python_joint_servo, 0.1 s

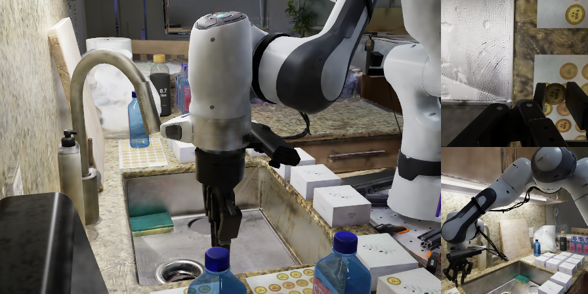R joints 10 23 6 -108 -4 131 28, 607 174 78, 0 -1 -100, 15 99 -1, 18. Camera 875 772 459, -39 -87 -32, -91 41 0
arm.servo_j([0.181, 0.410, 0.105, -1.877, -0.066, 2.280, 0.492])
arm.gripper.move(0.018)

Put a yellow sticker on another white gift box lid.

arm.servo_j([0.176, 0.390, 0.110, -1.893, -0.058, 2.279, 0.486])
arm.gripper.move(0.009)
